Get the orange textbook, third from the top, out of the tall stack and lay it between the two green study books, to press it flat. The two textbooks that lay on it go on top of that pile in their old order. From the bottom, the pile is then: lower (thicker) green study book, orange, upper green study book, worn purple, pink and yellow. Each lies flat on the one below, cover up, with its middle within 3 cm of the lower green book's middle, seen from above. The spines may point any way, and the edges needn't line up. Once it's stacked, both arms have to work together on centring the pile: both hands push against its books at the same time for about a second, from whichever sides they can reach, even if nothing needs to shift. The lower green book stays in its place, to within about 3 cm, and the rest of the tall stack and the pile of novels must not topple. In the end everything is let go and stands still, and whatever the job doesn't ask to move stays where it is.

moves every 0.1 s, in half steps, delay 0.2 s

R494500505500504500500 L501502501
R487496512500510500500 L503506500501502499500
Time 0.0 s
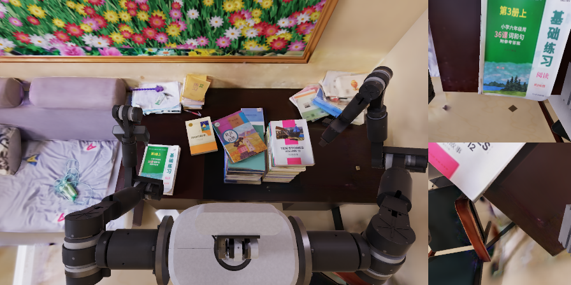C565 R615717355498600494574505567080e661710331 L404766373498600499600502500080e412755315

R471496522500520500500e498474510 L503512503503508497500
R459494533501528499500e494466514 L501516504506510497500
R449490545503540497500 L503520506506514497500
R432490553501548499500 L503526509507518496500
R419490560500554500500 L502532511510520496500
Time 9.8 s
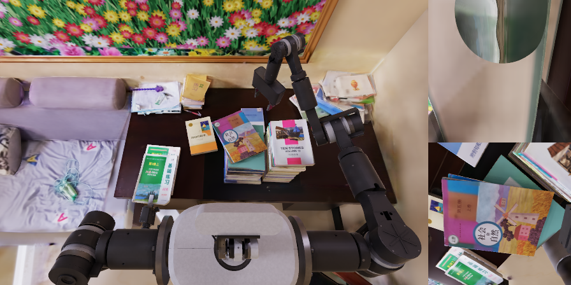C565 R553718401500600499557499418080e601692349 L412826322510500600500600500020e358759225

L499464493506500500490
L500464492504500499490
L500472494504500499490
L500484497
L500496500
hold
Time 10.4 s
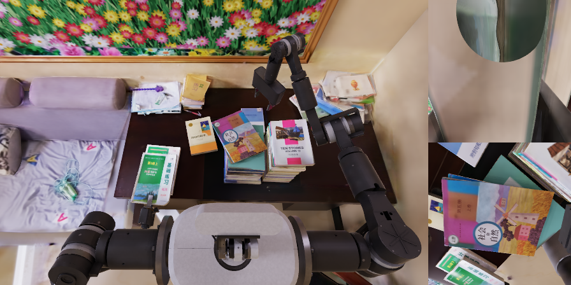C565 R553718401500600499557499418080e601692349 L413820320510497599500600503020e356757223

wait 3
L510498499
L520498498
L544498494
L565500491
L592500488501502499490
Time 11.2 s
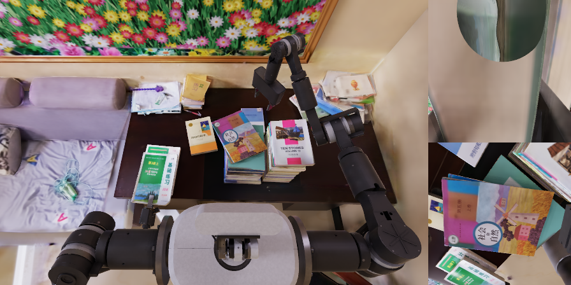C565 R553718401500600499557499418080e601692349 L415819320510496599499600504020e358758223

L609498488
L619498487500502497490
L618498486e571532505
L621498486499502499490e575532507
L622496487
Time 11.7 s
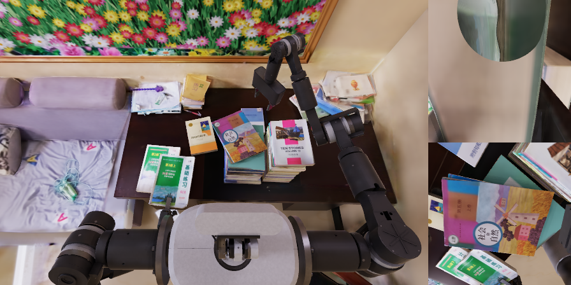C565 R553718401500600499557499418080e601692349 L441819316512496599499600504020e373765220

L599502489
L582508491500502497490
L554522496
L531534498
L517544501
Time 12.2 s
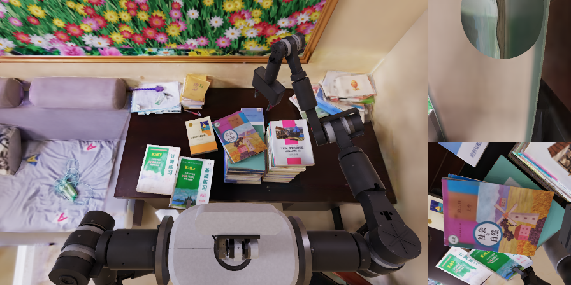C565 R553718401500600499557499418080e601692349 L466821312514496599500600504020e391771222

L510546502
L506540503496500501490
L504534504
L501520501
L501508501497500500490
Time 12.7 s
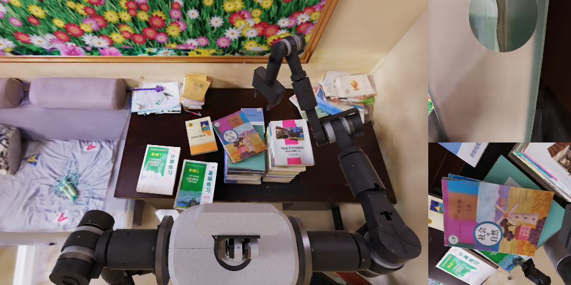C565 R553718401500600499557499418080e601692349 L469832312514498599499600502020e399774226

L503500500497500500514e499496487
L501498499497500500508
L499498499497500500515
L499498499499500501510
hold
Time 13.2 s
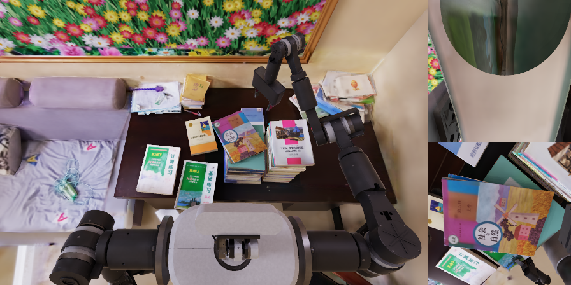C565 R553718401500600499557499418080e601692349 L470832313514498599500600502031e400774226

hold
hold
hold
hold
hold
hold
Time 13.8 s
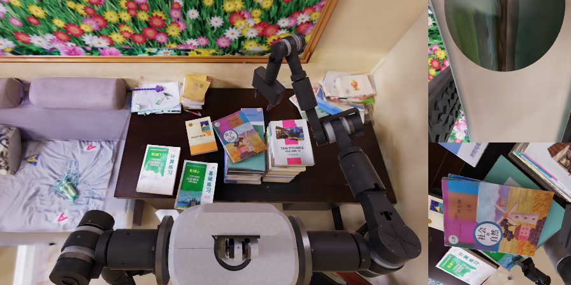C565 R553718401500600499557499418080e601692349 L470832313514499599500600501040e400774225

L499500490
L498502477
L494502456
L492502439
L492498436
L493494443497502500500
L496476463492504500500
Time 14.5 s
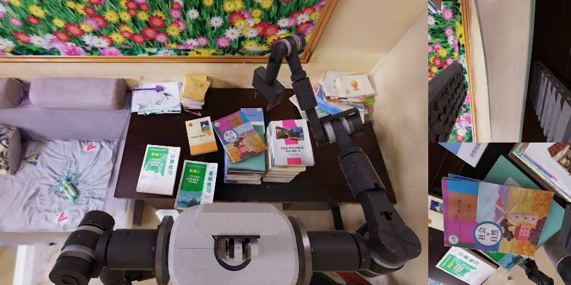C565 R553718401500600499557499418080e601692349 L468832304513499599499600501040e398772220

L496458479490504501500
L495436486487504501500
L496426490483506502500
L495428513484508501500
L496438531487510501500
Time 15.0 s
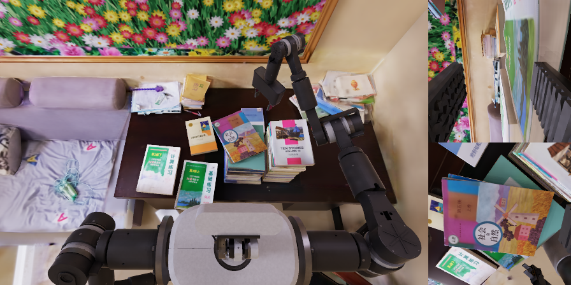C565 R553718401500600499557499418080e601692349 L468821297517508598497600492040e389766210

L496446564490512501500e463484493
L497456588491512503500e471494510
L495458603494512503500
L498458612493514501500
L495456617493514501500
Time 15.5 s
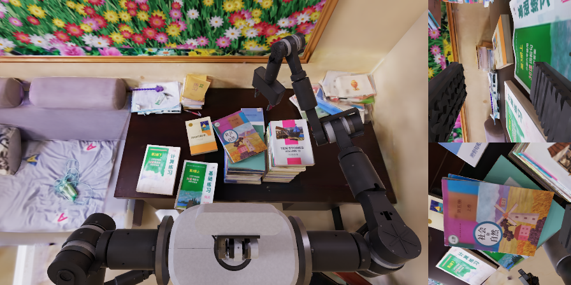C565 R553718401500600499557499418080e601692349 L469808311527520594493598481040e378762208

L496456616494514503500e490520559
L497454620494516503500e489526576
L500456617493516501500
L500452617494516503500
L503452618496520501500
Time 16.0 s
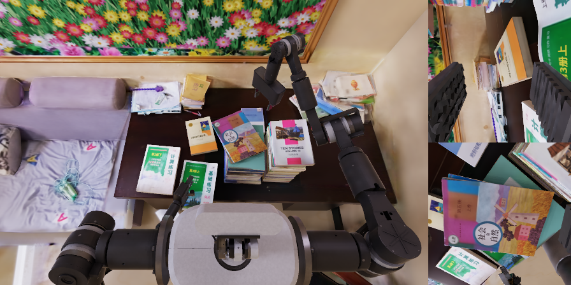C565 R553718401500600499557499418080e601692349 L468799341540530587486595473040e372765225

L509452606499536501500e393462704
L509454598501548501500e383426708
L507460584507554502500
L507464572508558500500
L517468556510550493500
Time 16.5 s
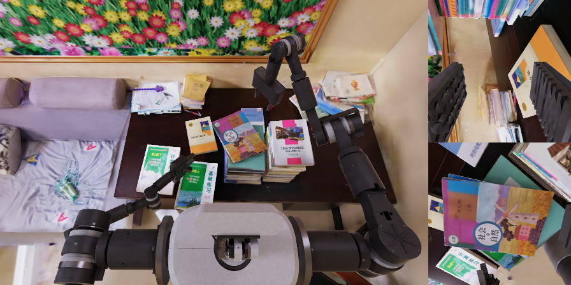C565 R553718401500600499557499418080e601692349 L472788367565533568479594475040e355760266

L527464546515538486500
L550466522515526475488
L566464504517518468488
L564474498512512469491
L561482495508508473494
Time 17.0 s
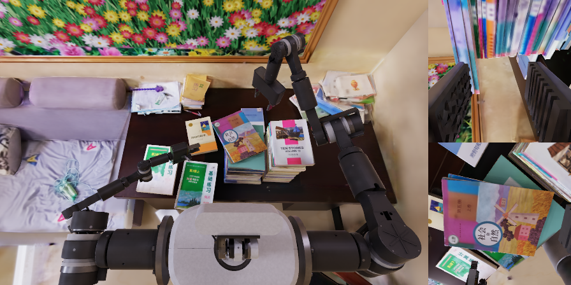C565 R553718401500600499557499418080e601692349 L481779375590515540486599495032e355755285

L542488504505502487500
L531496510
L515498505
L504498502
hold
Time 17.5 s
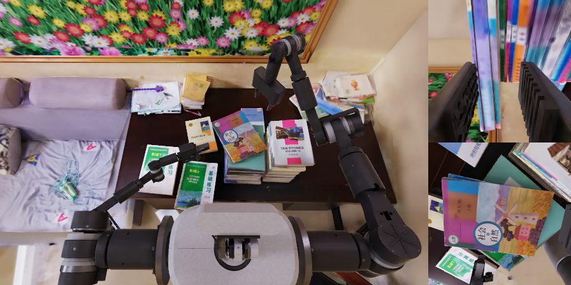C565 R553718401500600499557499418080e601692349 L492776375593500535500600500025e370765282

hold
R493504498 L510500505
R489506497500502500500 L520498506
R479512492500504500500 L538498514
R472520488501506501500 L552498520
R460530483500508500500 L552496520
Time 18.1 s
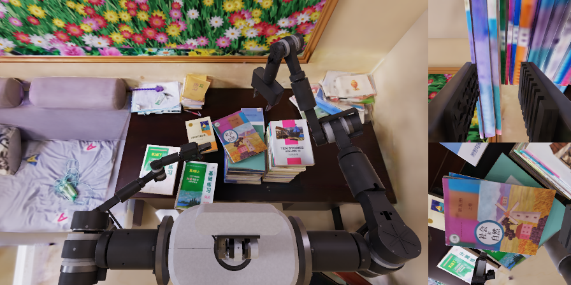C565 R551718401500600499556499417080e600693349 L495776376593500536500600500025e373765284

R451534480500510500500 L545496516
R437540474500512500500 L532496519
R430548472500514500500 L523496522
R426550471499512501500 L516498526
R425550469499512501500 L515498527
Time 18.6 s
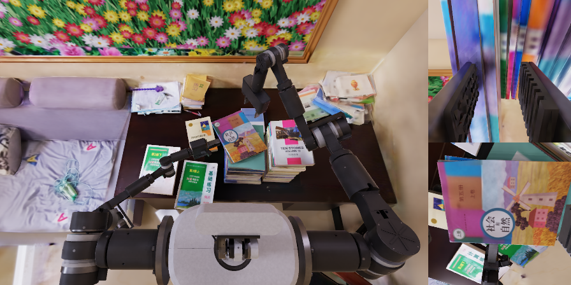C565 R539727396500600500546500411080e592699346 L506776381593500536500600500025e381766290

R426548468500514500500 L515498527
R429548468500514500500 L515498527
R434542471499512501500e467510485 L512496522
R443538474499510501500e472504488 L509496516
R458530482499508499500 L503496509499502499486
